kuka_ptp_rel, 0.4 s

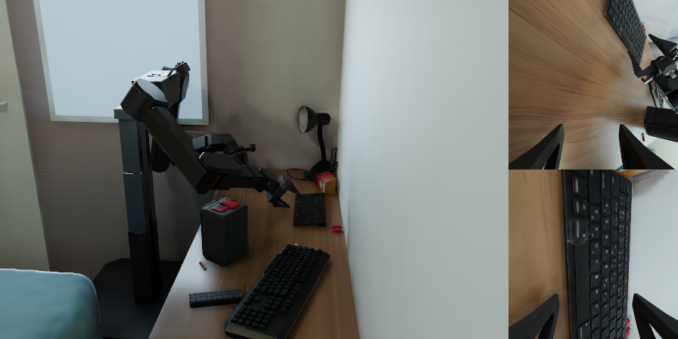R joints -53 32 87 -85 0 3 39, 533 -94 44, 77 25 -59, 61 -1 79, 64. L joints -13 -3 3 121 57 23 -65, 323 134 77, 60 -61 -52, 15 -55 82, 48. Camera 562 -1829 799, -10 93 -34, 99 10 0

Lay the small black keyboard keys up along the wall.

R: PTP_REL {A1 -1.03, A2 3.96, A3 -0.52, A4 -11.12, A5 -1.59, A6 1.05, A7 7.38}
R: GRIP(65.6)
L: GRIP(49.9)
